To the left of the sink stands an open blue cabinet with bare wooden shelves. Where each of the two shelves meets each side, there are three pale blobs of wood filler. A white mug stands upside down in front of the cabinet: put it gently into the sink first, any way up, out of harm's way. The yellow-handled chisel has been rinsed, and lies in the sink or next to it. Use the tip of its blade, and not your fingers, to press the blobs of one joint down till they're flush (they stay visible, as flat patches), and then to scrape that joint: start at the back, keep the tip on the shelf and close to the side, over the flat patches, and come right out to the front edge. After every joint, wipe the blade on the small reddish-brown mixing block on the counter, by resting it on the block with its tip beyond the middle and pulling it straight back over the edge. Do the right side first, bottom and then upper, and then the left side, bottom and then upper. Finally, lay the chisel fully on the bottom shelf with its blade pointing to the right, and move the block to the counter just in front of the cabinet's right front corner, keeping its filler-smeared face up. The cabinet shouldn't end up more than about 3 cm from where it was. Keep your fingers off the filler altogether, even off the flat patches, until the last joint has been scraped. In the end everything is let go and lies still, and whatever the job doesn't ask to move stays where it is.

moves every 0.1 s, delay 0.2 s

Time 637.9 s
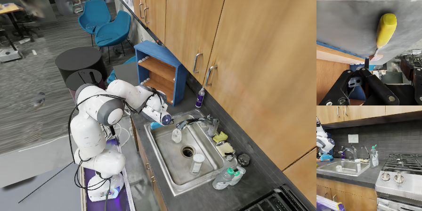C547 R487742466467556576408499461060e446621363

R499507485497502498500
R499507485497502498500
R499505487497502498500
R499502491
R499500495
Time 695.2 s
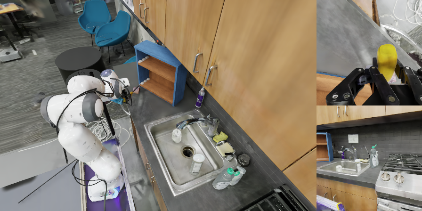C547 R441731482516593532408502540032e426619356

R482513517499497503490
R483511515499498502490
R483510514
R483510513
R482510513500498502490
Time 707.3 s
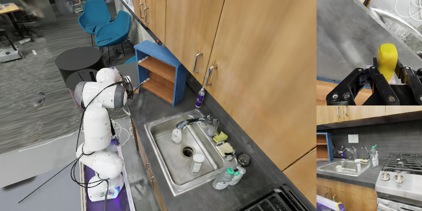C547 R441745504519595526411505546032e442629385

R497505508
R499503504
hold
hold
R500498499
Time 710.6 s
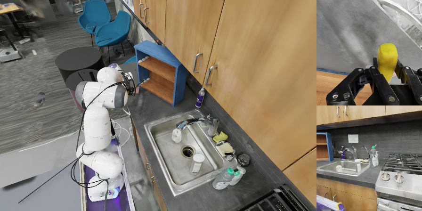C547 R445740509518594530411503545032e443629385

R506510509496500501490
R504508508496500501490
R503507506497500501490
R503505505497500500490
R503505505497499500490
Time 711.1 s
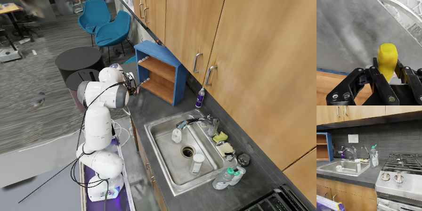C547 R446741511518594529411503546032e443630386

R503505505497499500490
R502505505497500500490
R501504504
R499502503
R498501501
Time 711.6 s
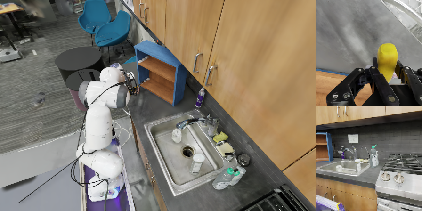C547 R447742511518594528411504545032e444631388

hold
R499499498
R500499498
R500499498
R501498498
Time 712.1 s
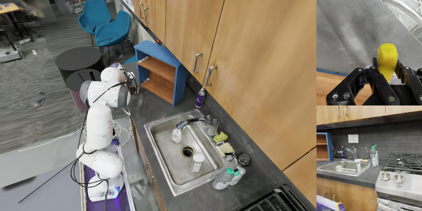C547 R447743512518595527411504545032e444632389

R501498498
R501498498
R501498498
R501498498
R501498498
R501499498
R501499498
R500500498
R500500498
R500501498
R500501498
R500505498
R499509499
R499512500
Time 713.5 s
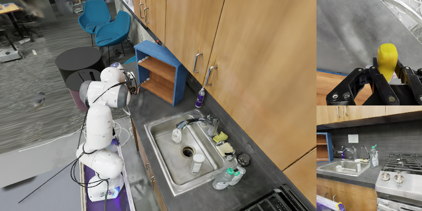C547 R447743512518595527411504546032e444632389

R499513501
R498511503
R497511507
R495511511
R496510511
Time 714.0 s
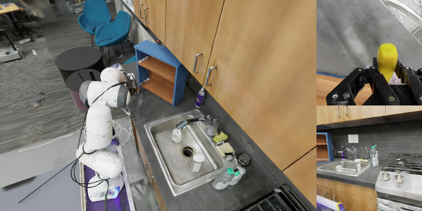C547 R447745511518595525411505546032e444632389

R496510514
R497510517
R498509518
R498508518
R497507517
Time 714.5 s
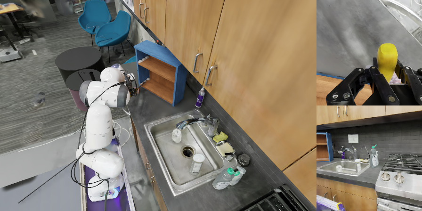C547 R447746510519595525411506546032e444632389

R497507516
R497507516
R497506514
R498505511
R500503506
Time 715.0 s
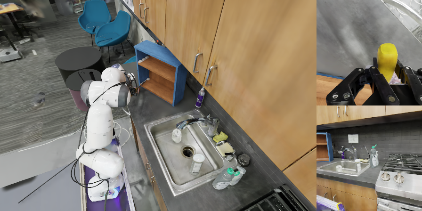C547 R447747513518595525411505545032e444634391

R500500503
R500498501
R499497499
R499497499
R499497499
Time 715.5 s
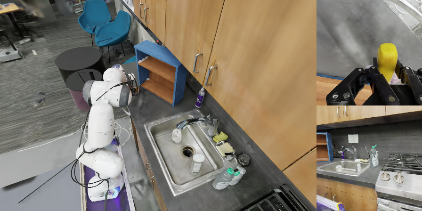C547 R447748515518595527411504546032e445635393

R499497499
R499497499
R502492496
R505486494
R510484498
R513485501
R515489503
R514493503
R512497500497500502490
R510503499496500502490
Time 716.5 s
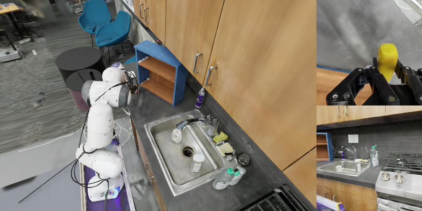C547 R449743518519594530411504546032e445634392

R509507499496500502490
R509510500496500502490
R509512501496500502490
R509512501496500502490
R507510500496500502490
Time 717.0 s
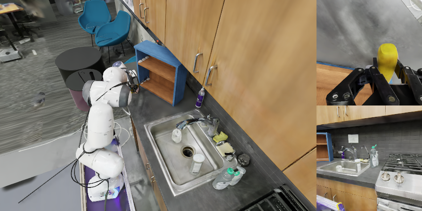C547 R451742520519594530411503545032e445635393

R506508499496500501490
R505506497496500501490
R504505496496500501490
R504505496496500501490
R504505495496500501490
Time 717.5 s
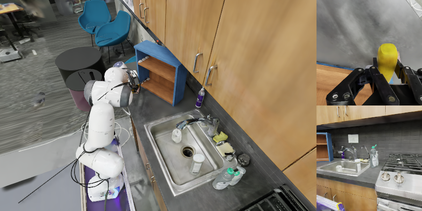C547 R452744521518594530411503545032e446636394

R504505496497501501490
R503504497
R502502498
hold
hold
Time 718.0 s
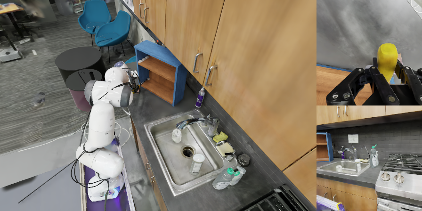C547 R453745520518595527411504545032e446637394

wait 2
R499504500
R499508500
R499511502
R499513503
R499510504
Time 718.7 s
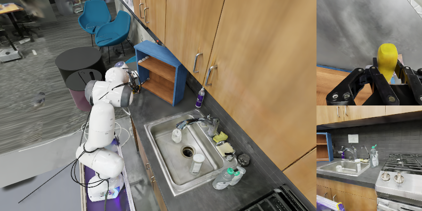C547 R453745520518595527411504545032e447637395

R499506507
R499503510
R498502510
R500502511
R501502511
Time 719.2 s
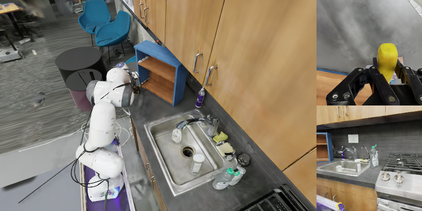C547 R453748520517595526411503546032e447638396

R502501510
R502501508
R501501506
R500500504
R499500503
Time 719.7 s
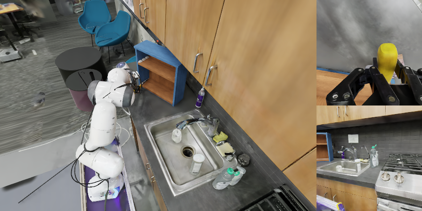C547 R454749523516595526411502546032e448640398

R499500502
hold
hold
hold
hold
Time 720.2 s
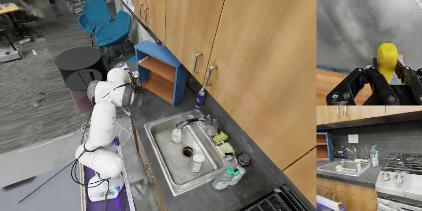C547 R454749523517595526411504546032e447640398

hold
R498502500
R497506498
R495508495
R494510492
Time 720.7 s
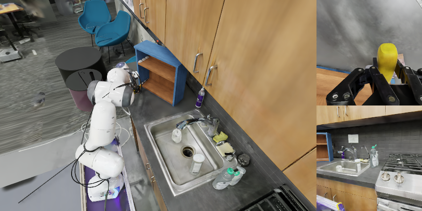C547 R454749523518595526411505545032e447640398

R491509486
R488507480
R486505476
R485501472
R484499470
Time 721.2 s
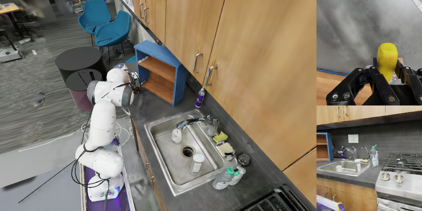C547 R452751522518595526411505545032e446640398

R484498468
R484498468
R484499468
R484500468
R485500468
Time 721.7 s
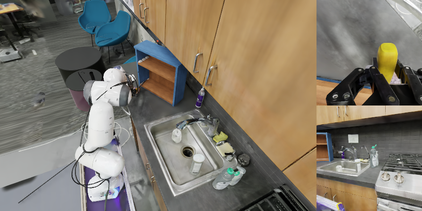C547 R447753516518595526411505545032e444637396

R485500468
R485500468
R485500468
R486500468
R486500468
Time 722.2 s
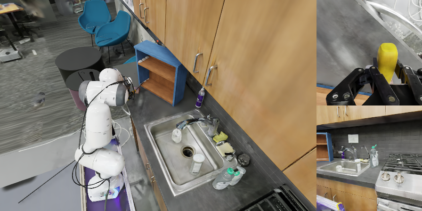C547 R441754509518595526411505545032e441634392

R486500468
R487500468
R488499469
R491495470501501502490
R492491470500500502490
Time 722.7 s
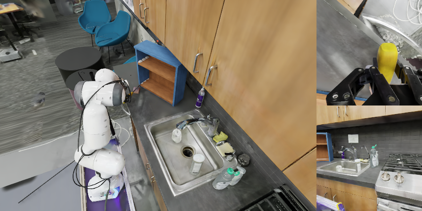C547 R435755502518595526411505544032e438631389

R497480471499499504490
R499469471497498506490
R503463470494495508490
R507461467492494508490
R510464464491492509490
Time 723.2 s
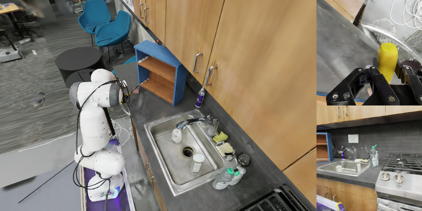C547 R432749497513596524409502542032e436627382

R510467463490492509490
R508478469493494507490
R506488476496497504490
R503496482498498502490
R501501483
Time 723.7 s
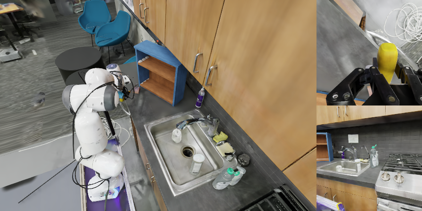C547 R434738491503599517406497534032e435623374

R501502484
R502501485
R503499487
R503498491
R502498495
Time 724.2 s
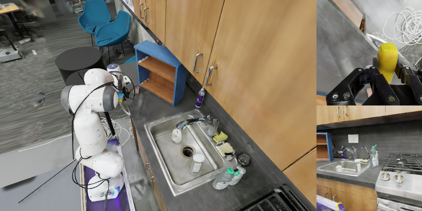C547 R434739488501599515406496533032e435623372

R500499498
hold
hold
R500501502
R500501502
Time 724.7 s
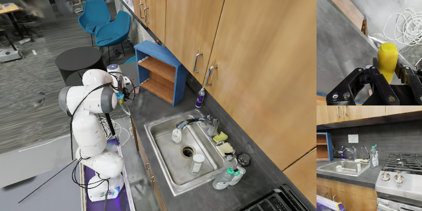C547 R435738486502599515406496533032e434622370

R500501502
R500501502
R500501502
R500501502
R500501502
R500501502
R500501502
R500501502
R500501502
R500500502
R500500503
R500499503
R500499503
R500499502
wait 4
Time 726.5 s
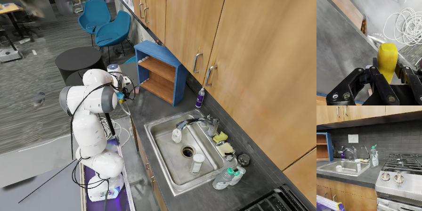C547 R435738487501599515406496533032e435622371

R500509501499499501490
R500518502498497502490
R500523502498497502490
R500524503499497502490
R500523504
R499520505
R498514503
R498510500
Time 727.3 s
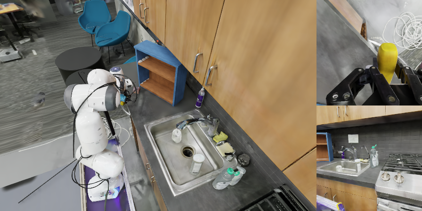C547 R435746486499599512405495532032e437624375

R497508495
R496507490502498498490
R495507485502498498490
R494508480
R494507477
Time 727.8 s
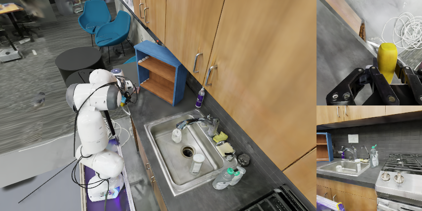C547 R434749486498599512405494532032e437624377

R495505474
R495503473
R495502472
R494501472
R493500471
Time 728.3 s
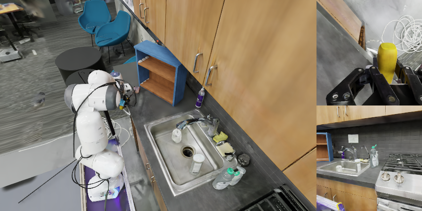C547 R432752481498599512405495531032e436624375

R493498470
R492496468
R496480472503499499490
R500465476503498498490
R506449484503497498490
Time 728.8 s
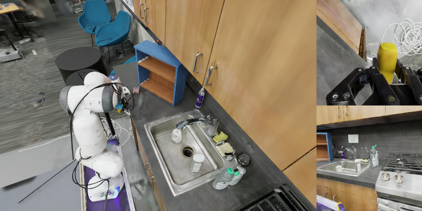C547 R430753474498599511405495531032e434622370

R511439487501496497490
R516431493501495497490
R520426501500495497490
R522425507500494498490
R523426511500494498490
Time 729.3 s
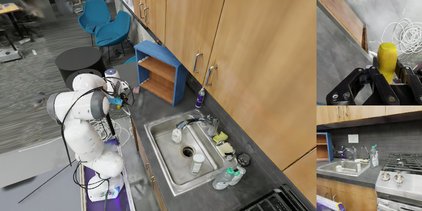C547 R432736472499599513404495528032e429619358

R523428514500494498490
R524429515499494498490
R525429516499494498490
R527429517499494498490
R529430519499494497490
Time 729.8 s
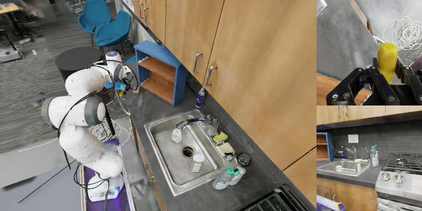C547 R440708477500599514402497521032e428618352

R530432522499494497490
R531452529498495497490
R530473533498496498490
R525491530498498498490
R522502528498499499490
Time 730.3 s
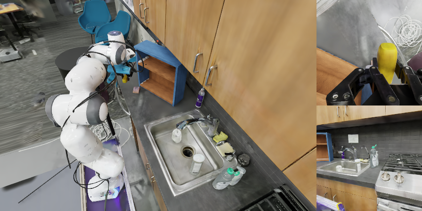C547 R449683484501599515401498515032e430618355

R519505524
R517503521
R516501518498499498490
R514500514499499497490
R510501512
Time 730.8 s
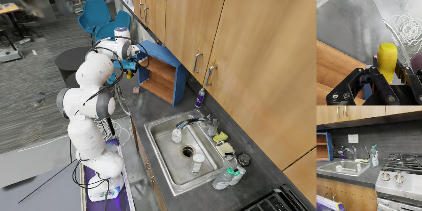C547 R454683493500599514401498514032e435620364

R508502510
R506504509
R504505509
R503505509
R503503508
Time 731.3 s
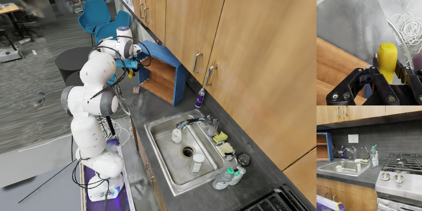C547 R457685496500599513401498514032e436621368

R502501507
R502499506
R501499505
R501499505
R501499504
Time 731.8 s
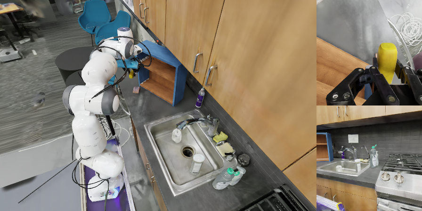C547 R457686497500599513401498514032e437622370

R500500504
R500500503
hold
hold
hold
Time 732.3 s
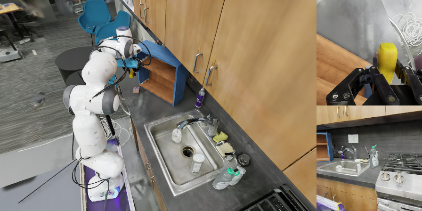C547 R457685498502599513401501513032e437622370

hold
hold
R500504500
R500508499
R500511499
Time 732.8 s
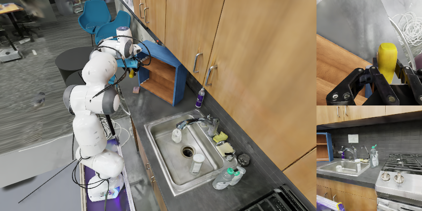C547 R457685498502599513401500513032e437622371

R500514498
R499516497
R499517496
R499517495
R499516495
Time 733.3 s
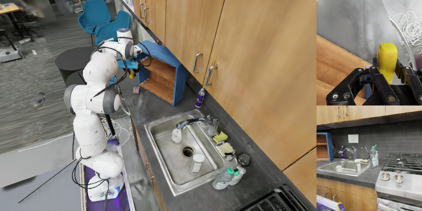C547 R457688499502599513401500513032e438622371

R499512494
R498509497
R497507499
R497506500
R498506502
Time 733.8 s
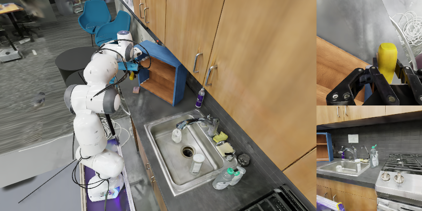C547 R457691500502599513401500514032e438623372

R500506505
R500506505
R500505505
R499504504
R499503503
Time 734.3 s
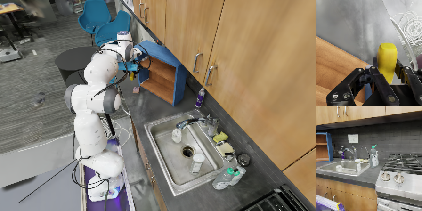C547 R457693500503599513401501514032e438623372

R499502503
R499502503
R499502503
R499501503
R499501503
R499500502
R499500502
R499499502
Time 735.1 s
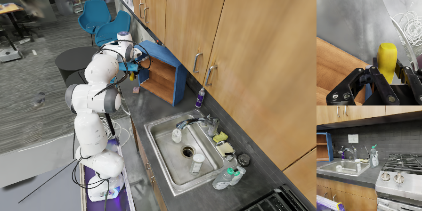C547 R457693501503599513401501514032e438623373

R503498498
R507496493
R509488495
R509480496
R511480500
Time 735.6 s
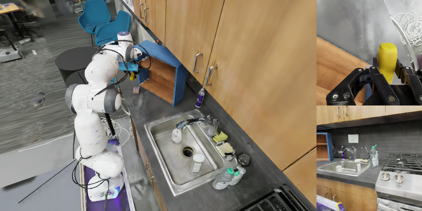C547 R457693501503599513401501514032e438623373

R512485502
R513491502497500502490
R512496501496500502490
R511498499496500501490
R509500497496500501490
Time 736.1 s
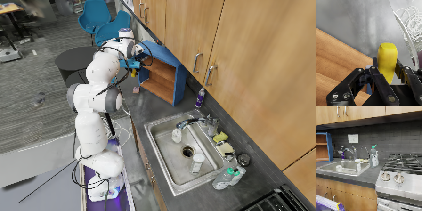C547 R461688505503599516401501513032e439624375

R507502496496500501490
R507503495496500501490
R506504495497500500490
R505502493497500500490
R504499492
